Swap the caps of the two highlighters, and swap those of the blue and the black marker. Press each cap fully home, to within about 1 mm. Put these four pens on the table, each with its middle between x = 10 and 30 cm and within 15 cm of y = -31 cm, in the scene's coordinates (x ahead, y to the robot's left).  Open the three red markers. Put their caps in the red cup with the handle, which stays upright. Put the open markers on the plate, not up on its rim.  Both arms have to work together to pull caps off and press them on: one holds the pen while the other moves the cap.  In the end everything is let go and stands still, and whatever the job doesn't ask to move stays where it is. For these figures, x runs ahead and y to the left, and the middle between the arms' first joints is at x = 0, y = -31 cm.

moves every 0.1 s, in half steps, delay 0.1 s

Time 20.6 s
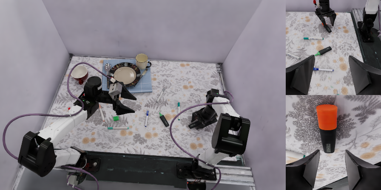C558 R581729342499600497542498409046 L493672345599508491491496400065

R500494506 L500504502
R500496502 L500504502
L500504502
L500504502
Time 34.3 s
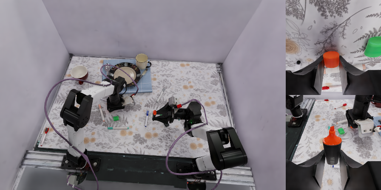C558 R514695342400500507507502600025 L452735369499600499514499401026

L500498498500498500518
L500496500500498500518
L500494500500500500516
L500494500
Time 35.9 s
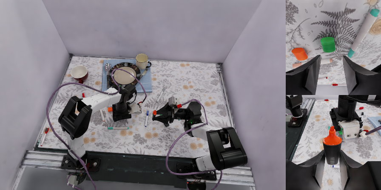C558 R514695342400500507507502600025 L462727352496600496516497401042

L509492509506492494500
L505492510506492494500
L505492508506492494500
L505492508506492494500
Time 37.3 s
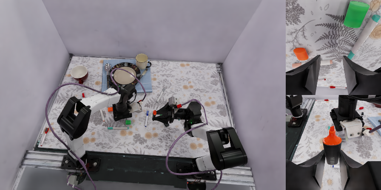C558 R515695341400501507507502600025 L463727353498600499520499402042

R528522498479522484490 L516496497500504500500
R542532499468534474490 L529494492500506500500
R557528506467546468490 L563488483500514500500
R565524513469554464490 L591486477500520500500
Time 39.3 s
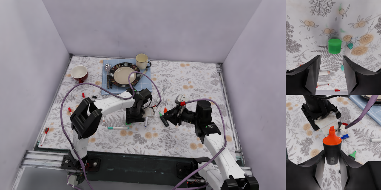C558 R529693343415528544548509587025 L482727349499600499507499400042

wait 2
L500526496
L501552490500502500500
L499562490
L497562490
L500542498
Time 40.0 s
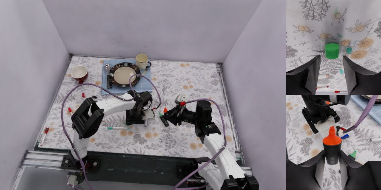C558 R529693343415528544548509587025 L481733347497600498506498400042

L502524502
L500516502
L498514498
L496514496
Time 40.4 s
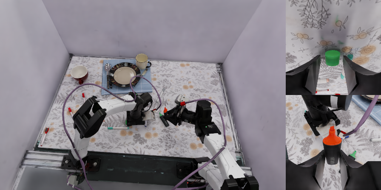C558 R529693343415528544548509587025 L482734348499600499506499400042

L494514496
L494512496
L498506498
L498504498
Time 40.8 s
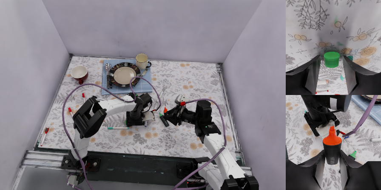C558 R529693343415528544548509587025 L482735348498600499506499400042

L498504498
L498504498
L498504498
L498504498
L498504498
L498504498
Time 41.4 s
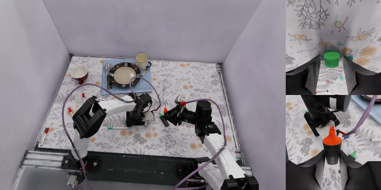C558 R529693343415528544548509587025 L482735348499600499506499400042

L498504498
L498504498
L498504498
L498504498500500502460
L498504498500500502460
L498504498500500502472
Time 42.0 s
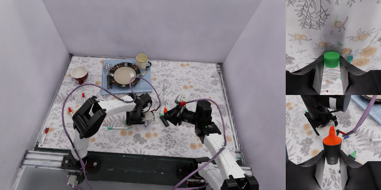C558 R529693343415528544548509587025 L482735348499600499506499400026

L498504498498500500475
L498504498498500500475
L498504498498500500475
L500478498
L500454498
L514416493496504470490
L531378492495508438490
R478494504506492506490 L542348495497510412490
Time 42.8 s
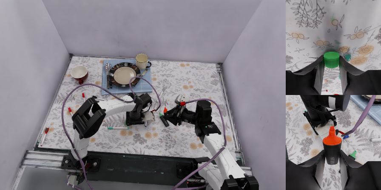C558 R529693343415528544548509587025 L483731345506600496505496400026

R456486507513484511490 L540342497501510402490
R418478506524470522490 L542356499501512402490
R386476499531458532490 L544372493501514404490
R373492486527450534490 L547372490501516402490
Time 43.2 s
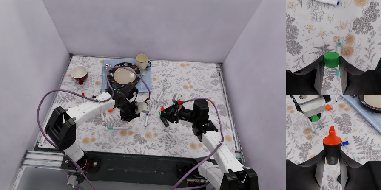C558 R518693345408518534535505593025 L486709344553585496503493400026

R374498480521450533490 L548362492504516399490
R394498480518456529490 L550350498510516397490
R410496479516462525490 L548344500512514397490
R436490481513472519490 L548342502512510399490
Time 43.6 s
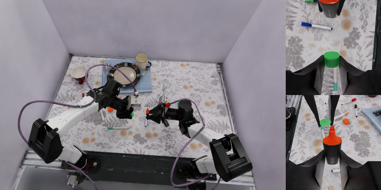C558 R503698344402508516517506598025 L489696343581559495499493400026

R455484485511480515490 L546340504512508401490
R471474490511488513490 L542356499511508413490
R483476493509492509490 L536372495512508423490
R489484491504494506490 L534394493511508439490
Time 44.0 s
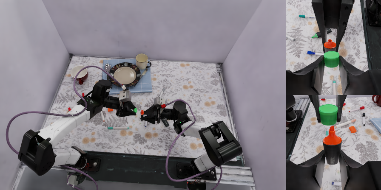C558 R499698343401502510510502599025 L495683342597523496497493400026

R491488491502494504490 L532412496512506453490
R491490491 L534428497514506467490
R491492491 L534448497512504477490
R493494492 L526466498509504485490
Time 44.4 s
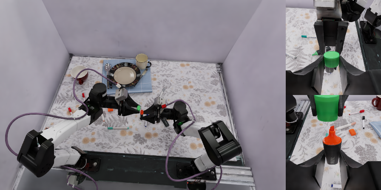C558 R498696342400501508508501600025 L500676341600506493494495400026

R498498494 L514476501507500489490
L505476510507498491490
L503476510508496493490
L503478510508496495490
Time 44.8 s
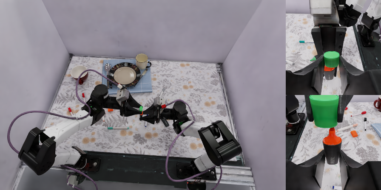C558 R498696342400500507507501600025 L501676341600505492493495400026

L503480510506496496490
L503480510506496496490
L503480508506498496490
L502484506506498498490
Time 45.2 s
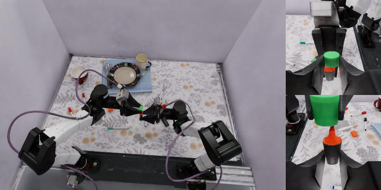C558 R498696342400500507507501600025 L501675341600504493493496400026

L502486504
L502488504
L502488504
L500492502
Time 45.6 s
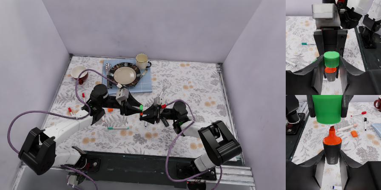C558 R498696342400500507507501600025 L501674342600503494494498400026

L500496500
hold
hold
hold
R498498500
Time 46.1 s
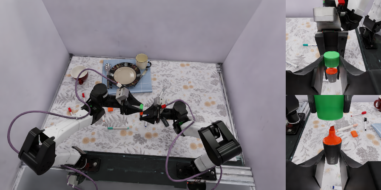C558 R498696342400500507507501600025 L501673342600503494494499400026

R496494498
R496488498
R498482500
R500472502
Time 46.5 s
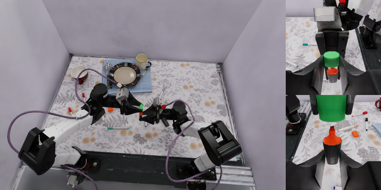C558 R497696341400501506506502600025 L501674342600503494494498400026

R502464502
R502462502
R502466502
R502468502
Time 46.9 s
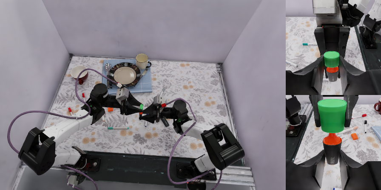C558 R497691341400500506506501600025 L501674342600503494494498400026

R502470502
R502466504502502502490 L500516498494500502490
R500460506508502503490 L498534498490500505490
R499424514527502514490 L496580494473500518490
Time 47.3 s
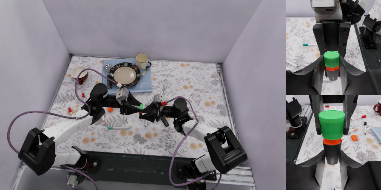C558 R497689341400501506507502600025 L501673342600503494494499400026

R496384520548504522490 L493622490456500529490
R494358525560504527490 L491650489445500536490
R492332529571504533490 L489676485433498543490
R492334525571502533490 L487670481435500543490
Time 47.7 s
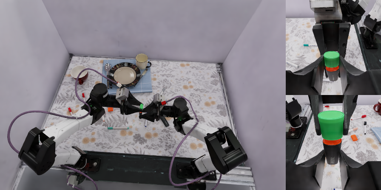C558 R497689342400501507507503600025 L501673343600502494494500400026

R490336521571502533490 L484670475435500543490
R494386506550500522490 L486622475454500530490
R498434498527500512490 L486572477475500516490
R501470492512500505490 L489534481488500507490
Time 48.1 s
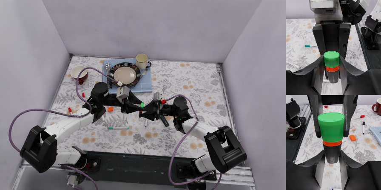C558 R497689343400501507507502600025 L502673343600502494494500400026

R505504486496500498490 L493504486502500498490
R505508488494500498490 L495504490502502498490
R505516488492500497490 L497506492502502498490
R505506492498500498490 L497524492494500502490
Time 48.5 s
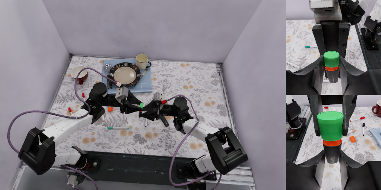C558 R497688343400500507507501600025 L501671343600502494494501400026

R504492496502502502490 L498538494488500505490
R504492496 L498538494488500507490
R504492496 L497538492490500505490
R504492496 L497536492490500505490
R504492494 L497536492490500505490
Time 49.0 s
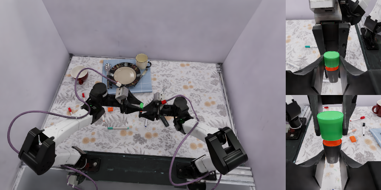C558 R497688342400500507507502600025 L501672343600502494494501400026

R504492494 L497532492490502505490
R504492496 L497532492490502505490
R502494498 L498528494492500505490
R502494500 L498526498492500505490
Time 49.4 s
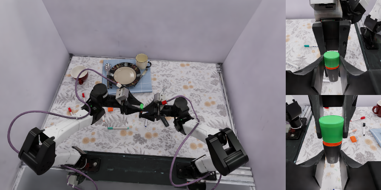C558 R497688342400501507507502600025 L501673342600502494494501400026

R502492502 L498522500492500505490
R502490502 L498518500492500505490
R500490504 L498516500492500505490
R500490504 L498516500492500505490
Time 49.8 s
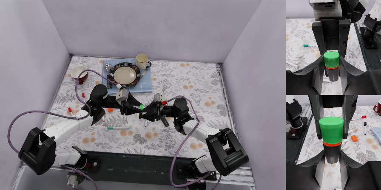C558 R497688341400501507507503600025 L501674342600502493493500400026

R500490504 L500516500494500504490
R500490504 L500516500494500504490
R500490504 L500516500494500504490
R500490504 L498514500494500504490
R500490502 L498514500494500504490
R498490502 L500512498
R498490502 L500510498
R498490502 L500510498
R500490504 L498510500
R500490502 L500510500
R498490502 L500510498
R498490502 L500510498
R498490502 L498510500
R500490504 L498510500
R498490502 L498508500
R498490502 L500510498
R498480504510500503490 L498518498492500505490
R498468506515500507490 L498528496487500509490
R495418514537500517490 L494582494466498523490
R490368521560500527490 L491634489445498536490
R488340525573500533490 L487662487433496545490
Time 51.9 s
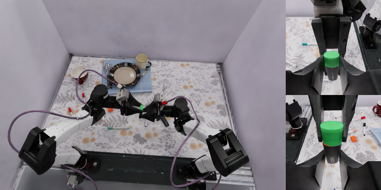C558 R497687342400500507507502600025 L501675342600503493493498400026

R484308529587500539490 L485692483422496552490
R484308529587500539490 L482688479424496552490
R484312521585498538490 L478686474426496552490
R488364503560496527490 L482620469450498534490
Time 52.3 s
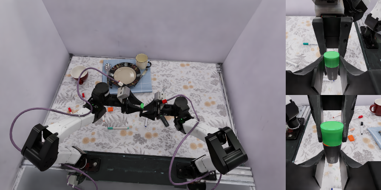C558 R498688344400501509509502600025 L502676345600503494494497400026

R491420491535496515490 L488556471475500516490
R495462484517496507490 L490514475492500505490
R498504480498496498490 L494472478510502493490
R503510486496498496490 L499478488508502495490
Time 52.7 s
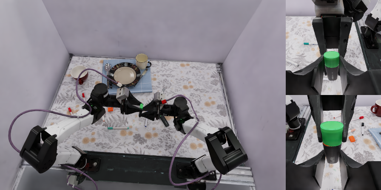C558 R497686343400500508508501600025 L501674343600502494494499400026

R503522490492498495490 L502486494506502498490
R502512494498498498490 L502506496498500502490
R502498496502498500490 L500518494492500505490
R502498494 L500518494492500505490
R502500494 L500518494492500505490
R502500494 L500518494492500505490
R502500494 L500518494492500505490
R502500494 L500518496494500504490
R500500494 L500518494492500505490
R502500494 L500518494492500505490
R502500494 L500518494492500505490
R502500496 L500518496492500505490
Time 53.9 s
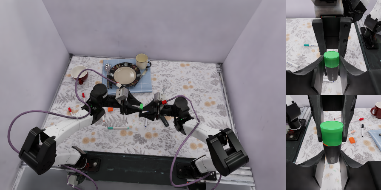C558 R497686342400500508508500600025 L501673342600502494494499400026

L500518496494500504490
L498518496494500504490
L498518498494500504490
L498518498492500505490
L498518498492500505522
L498518496492500505522
L496518496494500504520
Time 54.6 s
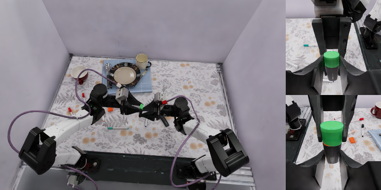C558 R497681341400495507507492599025 L500680341600507493494490401045

R498524500490500495490 L498488502
R520566504469504484490 L476454506517500493500
R544584503454508479490 L454452506517502493500
R565614489429520463490 L436476503515504509500
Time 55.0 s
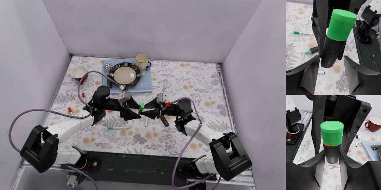C558 R500680342400495509509491599025 L496682341599510494496486401046

R578638472404532451490 L428506502512504525500
R575642456397536442490 L436522501509508537500
R575648456397542436490 L440524505511508543500
R577656460398548426490 L435534519512506553500
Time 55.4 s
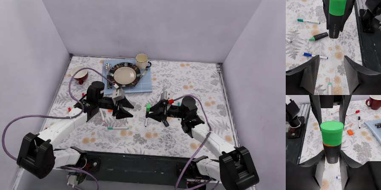C558 R507686340403512518520513597025 L488685343597525494497487401046

R581646458404550419490 L429550536511500565500
R584638449413546410490 L418568552510496579500
R586634441419542406490 L408578559511494587500
R583634431422534404490 L405580563511496593500
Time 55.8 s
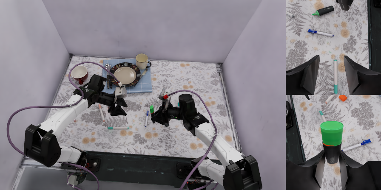C558 R515697340418548531548529583025 L479694349582557495503487401046

R585636429426530401490 L403580566511496593500
R587632429430526399490 L405574569513496593500
R587620427436522397490 L407570571515498591500
R579610432442516398490 L419566570513498589500
